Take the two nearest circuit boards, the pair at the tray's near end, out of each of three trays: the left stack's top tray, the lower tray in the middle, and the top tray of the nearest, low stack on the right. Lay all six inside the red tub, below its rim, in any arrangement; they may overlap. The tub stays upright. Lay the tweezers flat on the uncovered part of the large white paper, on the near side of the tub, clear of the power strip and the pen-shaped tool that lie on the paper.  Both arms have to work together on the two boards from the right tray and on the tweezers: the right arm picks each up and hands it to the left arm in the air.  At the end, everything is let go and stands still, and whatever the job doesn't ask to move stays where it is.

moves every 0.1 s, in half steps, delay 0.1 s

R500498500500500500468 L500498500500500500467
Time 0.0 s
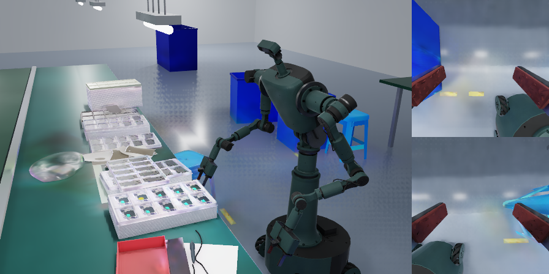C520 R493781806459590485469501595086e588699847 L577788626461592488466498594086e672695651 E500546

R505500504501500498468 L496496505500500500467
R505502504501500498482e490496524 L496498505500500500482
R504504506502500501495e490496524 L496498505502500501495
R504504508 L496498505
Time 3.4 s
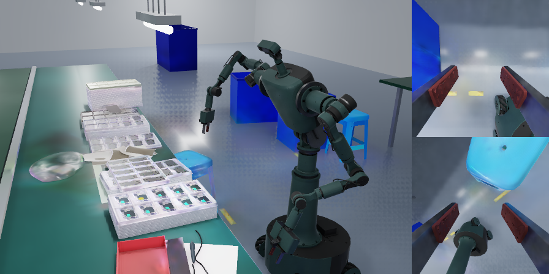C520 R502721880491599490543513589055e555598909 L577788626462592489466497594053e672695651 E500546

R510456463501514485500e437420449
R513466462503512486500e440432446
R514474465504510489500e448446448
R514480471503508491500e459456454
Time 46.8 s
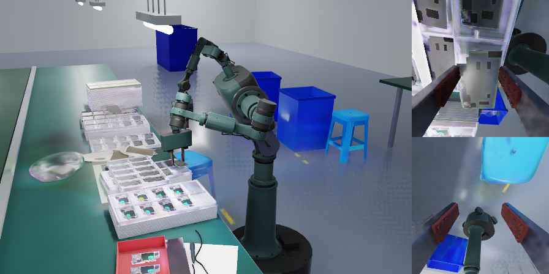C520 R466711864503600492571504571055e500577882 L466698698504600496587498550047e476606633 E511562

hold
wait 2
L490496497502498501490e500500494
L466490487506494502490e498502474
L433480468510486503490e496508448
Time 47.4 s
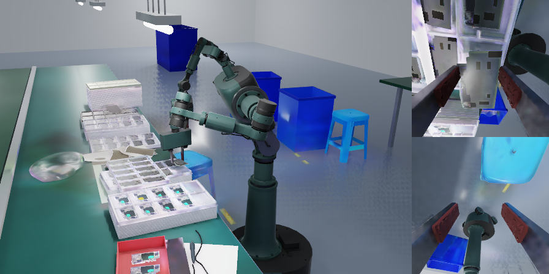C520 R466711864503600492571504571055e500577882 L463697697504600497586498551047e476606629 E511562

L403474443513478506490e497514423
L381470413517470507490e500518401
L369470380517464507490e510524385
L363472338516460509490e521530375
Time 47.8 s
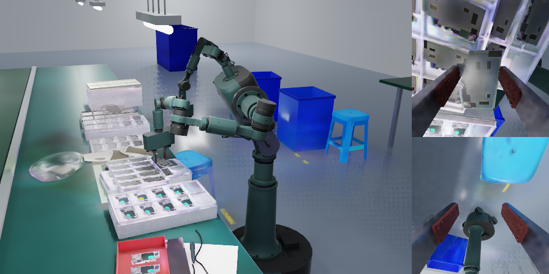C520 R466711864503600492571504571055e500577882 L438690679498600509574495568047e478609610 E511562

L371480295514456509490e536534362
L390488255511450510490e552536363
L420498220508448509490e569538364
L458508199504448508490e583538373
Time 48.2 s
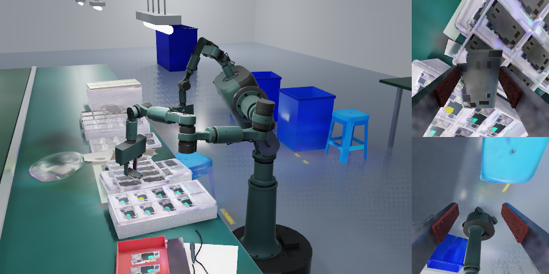C520 R466711864503600492571504571055e500577882 L414686628486598515546493588047e488616582 E511562

L500516191501448504490e594536385
L540520191497448501490e600532398
L576522211496452501490e603526413
L599520242494456500490e603522428
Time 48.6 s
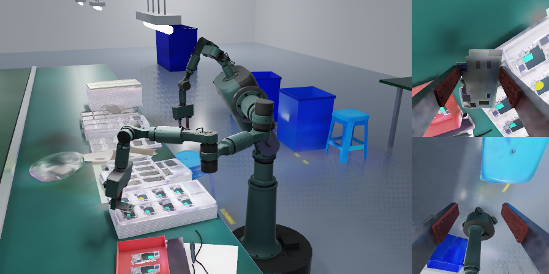C520 R466711864503600492571504571055e500577882 L420690562479597507511495599047e507623560 E511562

L610516281494462498490e594516444
L606514328496470499490e578512460
L585508378496476499490e559508473
L554506431497486497490e531504487
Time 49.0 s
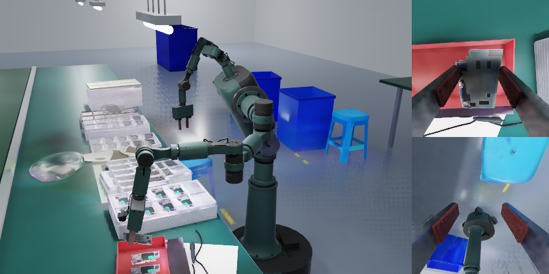C520 R465711863503600492570504571055e500577882 L443693522479598498485499599047e524626550 E511562

L518502476e509502497
hold
hold
hold
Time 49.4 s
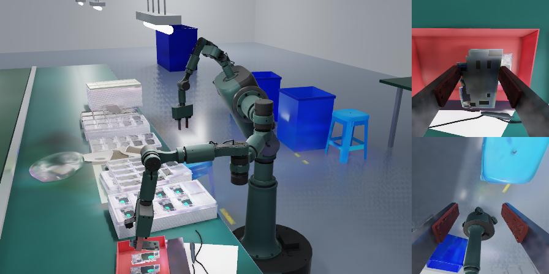C520 R465711863503600492570504571055e499577882 L445693519480598497484500599047e527627548 E511562

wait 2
L497540501e499514502
L496612501e495538509
L502626501e492544510
L505564504e499522504
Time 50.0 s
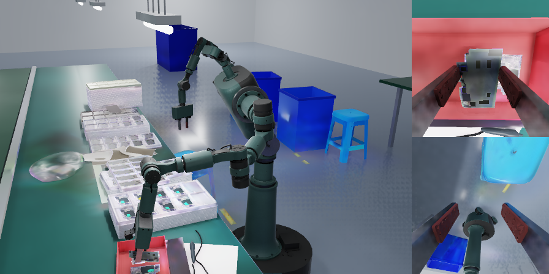C520 R465711863503600492570504571055e499577882 L445711520480598497484500599047e526631549 E511562

L503514503
hold
hold
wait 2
L498498499500502500514
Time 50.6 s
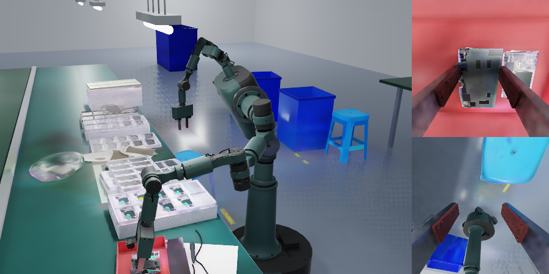C520 R465711863503600492570504571055e499577882 L445712520480598497484500599047e526633550 E511562

L498496499500502500507
L497486501
L500476500
L498472499
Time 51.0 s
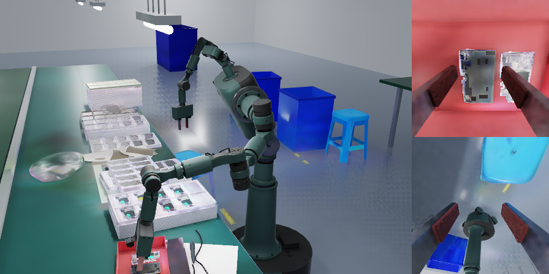C520 R465711863503600492570504571055e499577882 L444710520480598497485500599054e526632550 E511562

L498472499
L498472499
L500472500
L500472500
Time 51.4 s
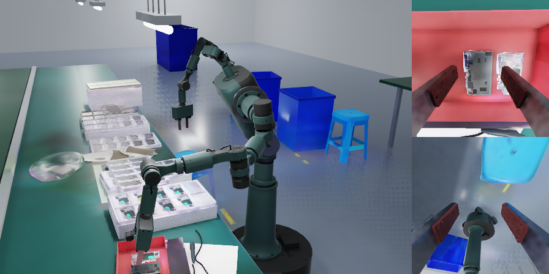C520 R465711863503600492570504571055e500577882 L444704520480598497485500599054e526630549 E511562

L498480499
L498480499
L498474499
L498472499
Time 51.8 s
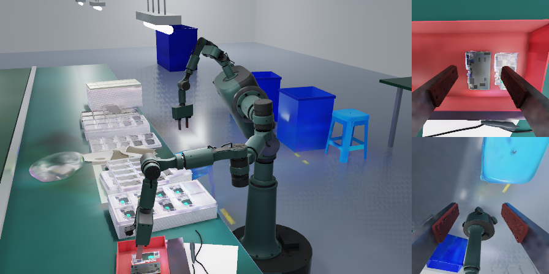C520 R465711863503600492570504571055e500577882 L444699520480598497485500599054e527628549 E511562

L500472500
L499472502
L498472499
L498472499
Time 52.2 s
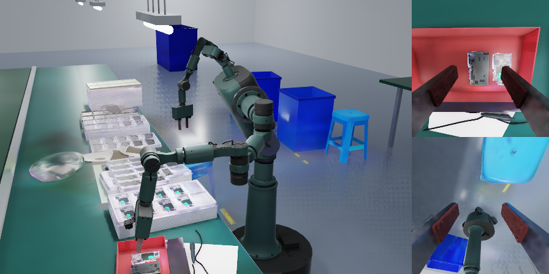C520 R465711863503600492570504571055e500577882 L444693520480598497485500599054e527626548 E511562

L497478501
L498490499
hold
hold
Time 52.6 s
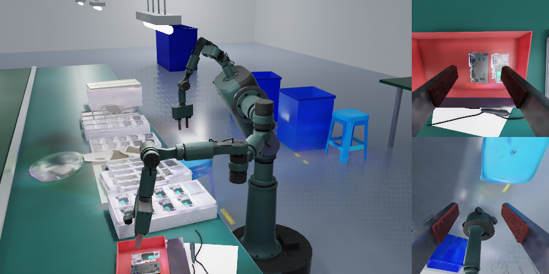C520 R465711863503600492570504571055e499577882 L444690520480598497485500599054e526625549 E511562

hold
L493498508e497500501
L473498531502506501500e483498507
L447498565504514501500e463496515
L426498598504518501500e445496526
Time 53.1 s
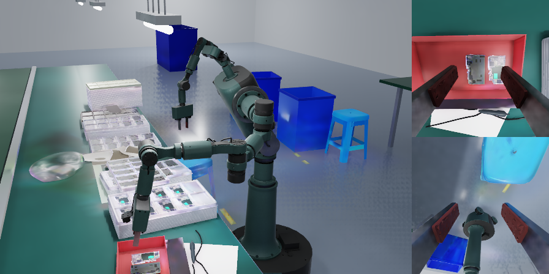C520 R465711863503600492570504571055e499577882 L439689526480598499489498599054e522624551 E511562

L410498628502524501500e431494536
L401496661504530501500e418488551
L402492689504532499500e410486563
L409490712503536499500e405484578
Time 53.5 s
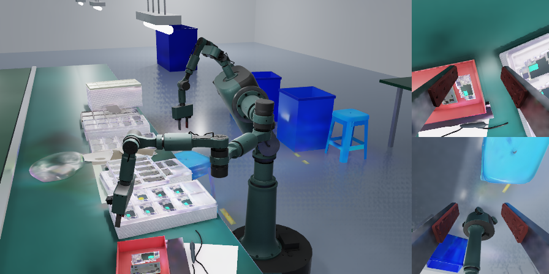C520 R465711863503600492570504571055e499577882 L419689560480598506509496599054e506622561 E511562

L423492736503540499500e404482593
L443492753501542496500e408478607
L465492762499542496500e415476619
L491496764499542497500e429476628
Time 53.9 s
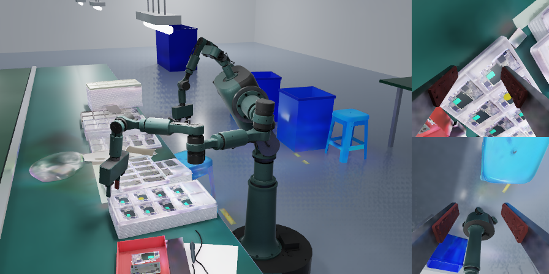C520 R465711863503600492570504571055e499577882 L406687614485598513539494592054e487618583 E511562

L519500759497542497500e442476633
L544504752496542494500e454478643
L568510737493542496500e468480643
L587514718491540495500e484482640
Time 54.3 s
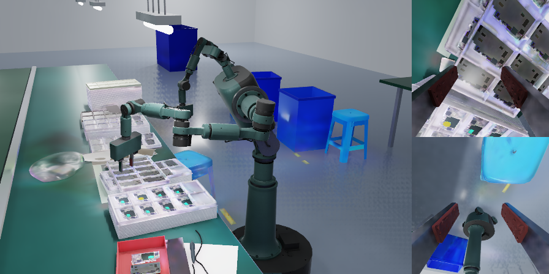C520 R465711863503600492570504571055e500577882 L415688668493599513565495576054e477614612 E511562

L598518690491536495500e496486635
L606524667490534497500e508488625
L604526639490530497500e516492614
L600524614490526497500e521496599
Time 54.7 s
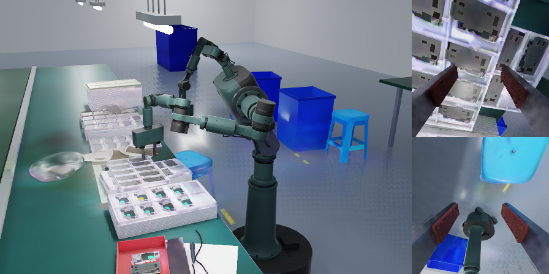C520 R466711864503600492571504571055e500577882 L437693705499600507582497557054e477611639 E511562

L591524590490522499500e523498585
L575522566492518499500e523498566
L555514545494512498500e517498545
L532508525498506499500e510500526
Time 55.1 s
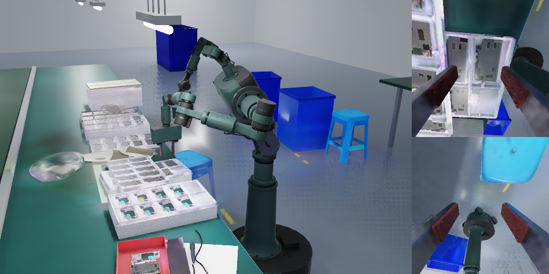C520 R466711864503600492571504571055e500577882 L454698721501600501589499545054e481610653 E511562

L510504509e504500508
hold
hold
hold
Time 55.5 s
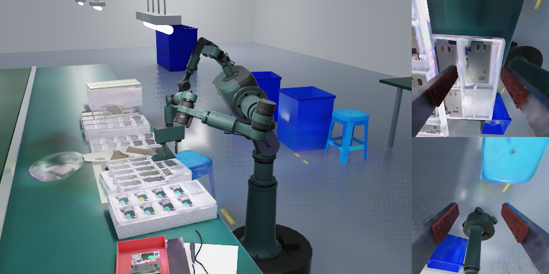C520 R466711864503600492571504571055e500577882 L455698722501600501589499545054e482612657 E511562

hold
L499520497496502499500e504516514
L498558493489504496500e514546536
L502564494489502496500e517550539
L506534500495500496500e508524520
L502508501
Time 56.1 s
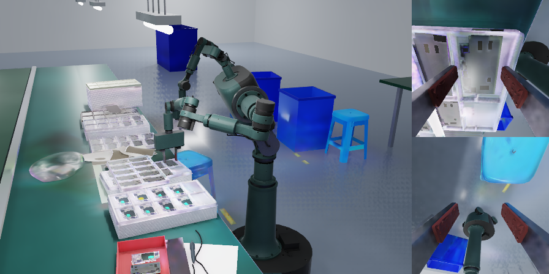C520 R466711864503600492571504571055e500577882 L455708721503600495590500543054e484617661 E511562

L502500501
hold
hold
L501500498500500500480
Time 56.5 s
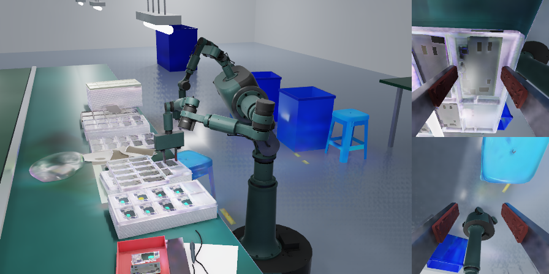C520 R466711864503600492571504571055e500577882 L455708721503600495590500544054e484618662 E511562

L503502499500500500480
L504506501500500500493
L504510499
L503512499
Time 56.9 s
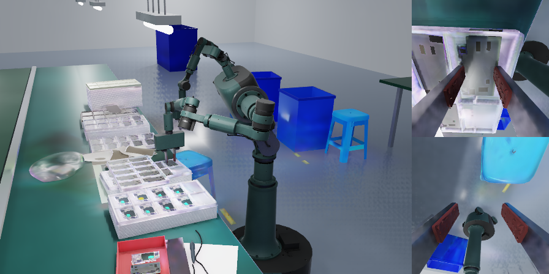C520 R466711864503600492571504571055e500577882 L456709721503600495590500544035e484618662 E511562

L502510501
L504504501
L506502502
L506502502
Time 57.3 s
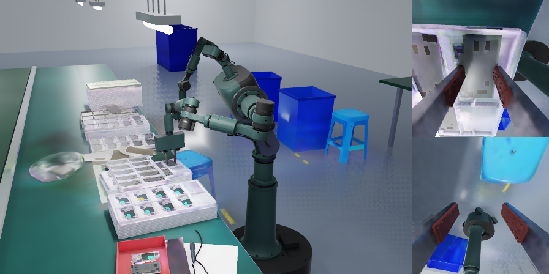C520 R466711864503600492571504571055e500577882 L456710721502600495590500544035e484618662 E511562

L506502502
L504500501
L502498501
L502488501
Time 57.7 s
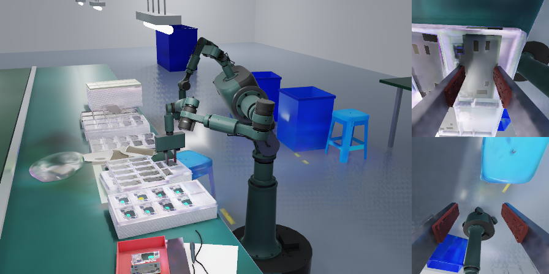C520 R466711864503600492571504571055e500577882 L456710721502600495590500544035e484618661 E511562

L499476502
L499484502
L498498499
L497502497
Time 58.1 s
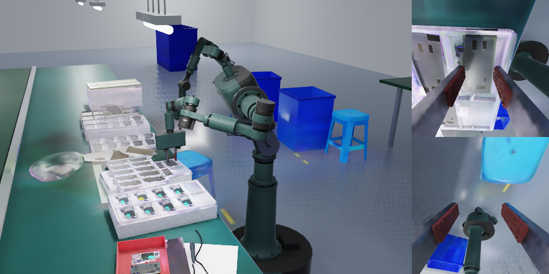C520 R466711864503600492571504571055e500577882 L456707721503600495590500544035e484617662 E511562

L499504497
L499504497
L496504499
L498504499
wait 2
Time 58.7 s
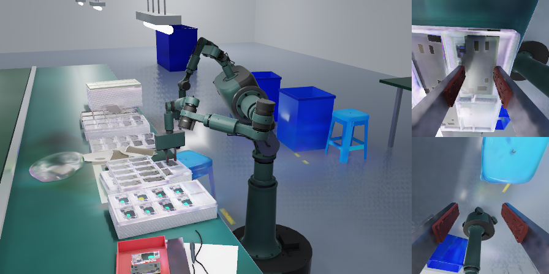C520 R466711864503600492571504571055e500577882 L456708721503600495590500544035e484617662 E511562

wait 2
L499500497500500500519
L497500497500500500519
L496502499500500500506
L498504499
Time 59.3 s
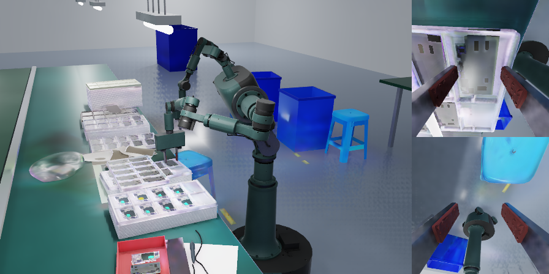C520 R466711864503600492571504571055e500577882 L456708721503600495590500544053e484617662 E511562

L500506500
L500506500
L501504498
L501504498
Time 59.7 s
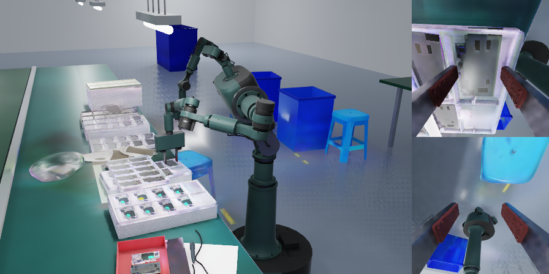C520 R466711864503600492571504571055e500577882 L456709721503600495590500544053e484618662 E511562

L500506500
L500506500
L500504500
L500504500
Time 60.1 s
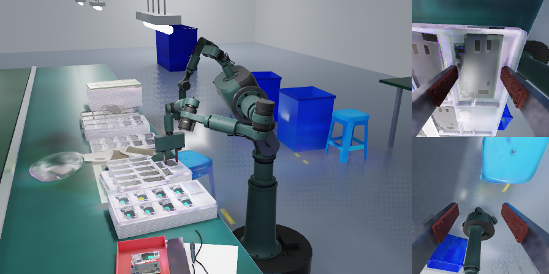C520 R466711864503600492571504571055e500577882 L456710721503600495590500544053e484619662 E511562

L501506498
L501506498
hold
hold
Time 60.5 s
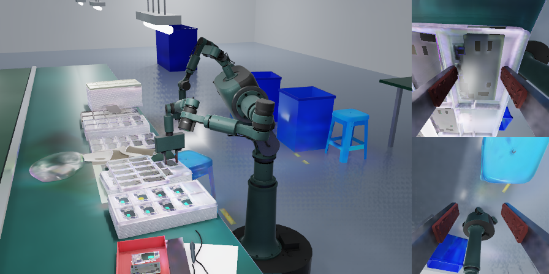C520 R466711864503600492571504571055e500577882 L456710721503600495590500544053e484619662 E511562

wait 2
L500500500500500500460
L500500500500500500460
L500502500500500500460
L500502500500502500460
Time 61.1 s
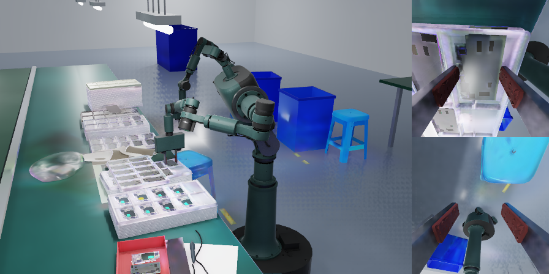C520 R466711864503600492571504571055e500577882 L455710721503600495590500544049e484619662 E511562

L500500500500502500460
L500488500
L500476500
L500472500
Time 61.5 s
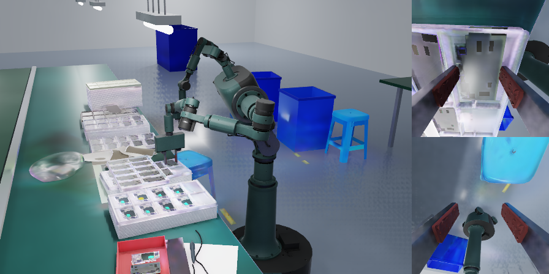C520 R466711864503600492571504571055e500577882 L455708721502600495590500543049e484618661 E511562

L500472500
L500472500
L498472499
L498474499
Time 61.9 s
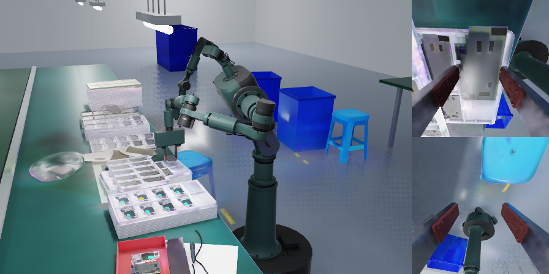C520 R466711864503600492571504571055e500577882 L455702721502600495590500543049e484614661 E511562

L500474500
L500472500
L500472500
L498484499
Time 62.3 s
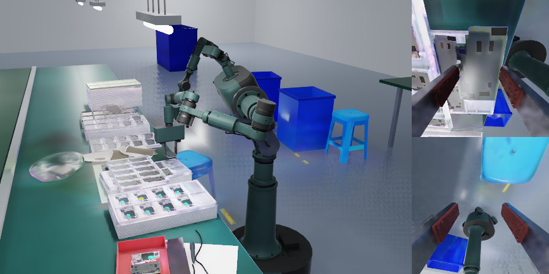C520 R466711864503600492571504571055e500577882 L455696721502600495590500543049e484611660 E511562

L498496499
hold
hold
L496498494500498500490e498498493
L474496475499494502490e492496480
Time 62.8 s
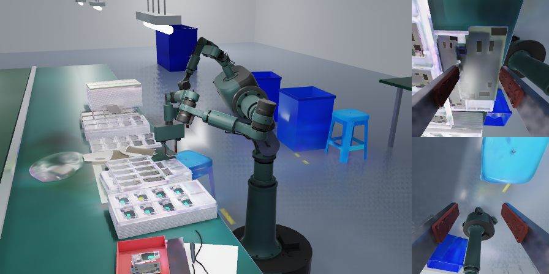C520 R466711864503600492571504571055e500577882 L455696720502600495590500543049e483610658 E511562

L449492450501488504490e483492461
L425488425501482504490e479488443
L407484398500476506490e475488427
L400484373501472509490e474486410
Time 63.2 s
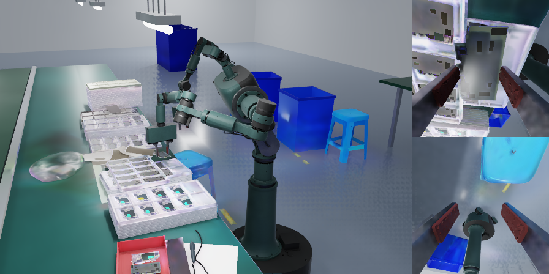C520 R466711864503600492571504571055e500577882 L440693705500600495584503554049e479608647 E511562

L392480346501468509490e477484394
L398480320500464506490e485484384
L409482300500462506490e492486374
L423484282501460509490e504488363
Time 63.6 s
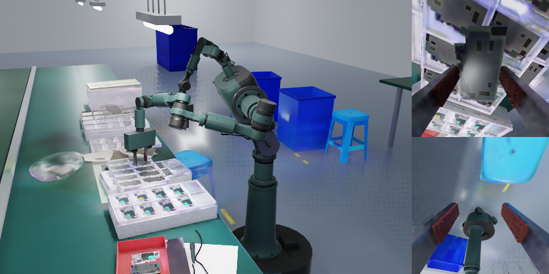C520 R466711864503600492571504571055e500577882 L419689667495600495566507574049e477605623 E511562

L443488267502458507490e517490356
L466492260501458504490e530494361
L489498259501456504490e544500363
L515506263503456503490e556504365
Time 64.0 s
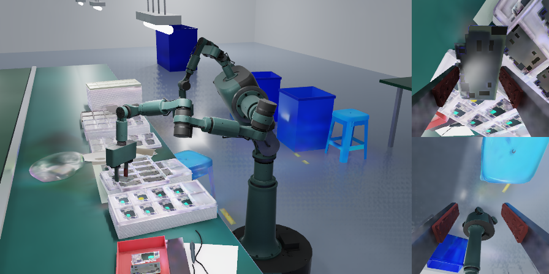C520 R466711864503600492571504571055e500577882 L410688616493600493539509591049e483604594 E511562

L537512273504458501490e568506373
L558518287504460501490e575510383
L572524307504462501490e582514394
L582528329506466500490e584516409
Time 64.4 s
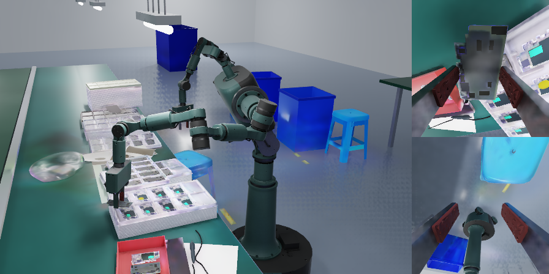C520 R466711864503600492571504571055e500577882 L422692570494600494510507599049e497606570 E511562

L587530354506468500490e581518423
L585530380504472499490e577518438
L579528404504476499490e566518452
L566524427504480499490e556516463
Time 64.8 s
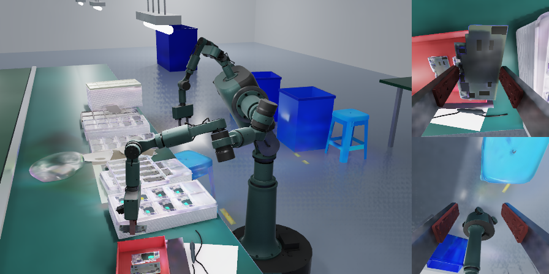C520 R465711863503600492570504571055e500577882 L440698543495600497489503599049e513610555 E511562

L548518450504486499490e540512475
L530512474502492501490e523506487
L509504490e510502495
hold
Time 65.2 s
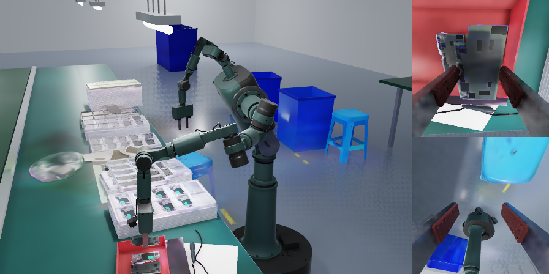C520 R465711863503600492570504571055e500577882 L448701536496600498482501598049e520612551 E511562

hold
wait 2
L500530500e491512503
L500586500e480532508
L504596501e478538510
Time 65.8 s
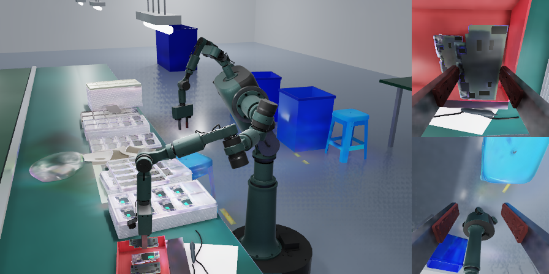C520 R465711863503600492570504571055e500577882 L447708536495600498482501598049e519613551 E511562

L506550502e487522506
L500510500
hold
hold
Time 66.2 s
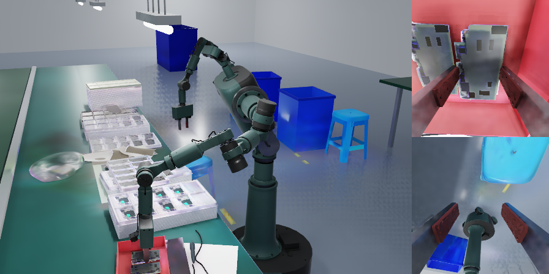C520 R465711863503600492570504571055e500577882 L448715535496600498482501598049e517617552 E511562

hold
hold
L500500500500500500514
L500498500500500500512
L500486500500500500507
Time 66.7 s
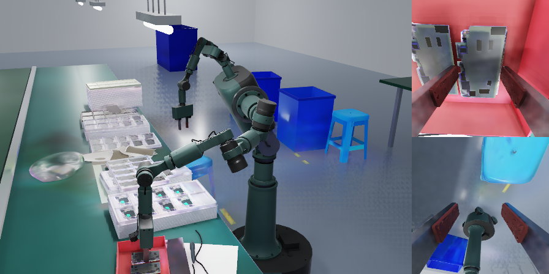C520 R465711863503600492570504571055e500577882 L448715536496600498482501598062e517616552 E511562

L500476500
L500472500
L500472500
L498472499
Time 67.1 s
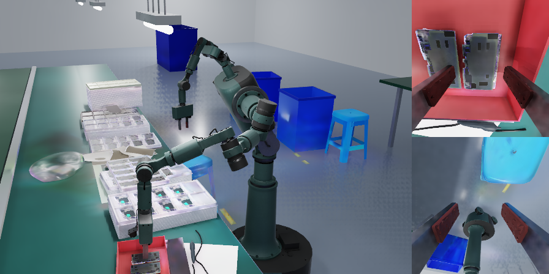C520 R465711863503600492570504571055e500577882 L447709536496600498482501598061e518615552 E511562

L500472500
L500472500
L500480500
L500480500
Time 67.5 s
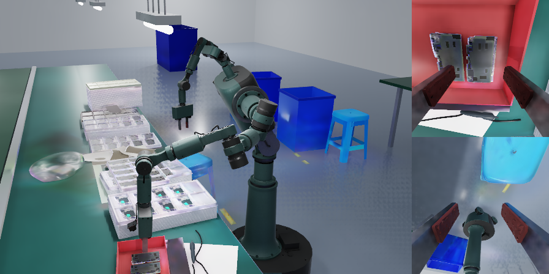C520 R465711863503600492570504571055e500577882 L447704536495600498482501598061e519612551 E511562

L500476500
L498472499
L501472498
L500472500
